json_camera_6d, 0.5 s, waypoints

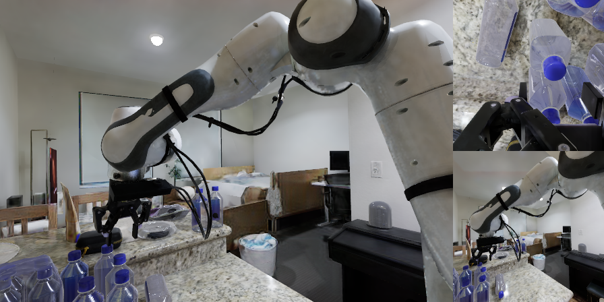R -276 232 587, -12 98 14, -72 1 -70, 62. Camera 444, -2 -100 1
{"arm": {"position": [-0.276, 0.232, 0.587], "rotation": [0.686, 0.183, -0.704, -0.717, 0.010, -0.697], "gripper": 0.062}}

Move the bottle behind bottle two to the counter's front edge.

{"arm": {"position": [-0.280, 0.283, 0.580], "rotation": [0.688, 0.181, -0.703, -0.716, 0.010, -0.698], "gripper": 0.062}}
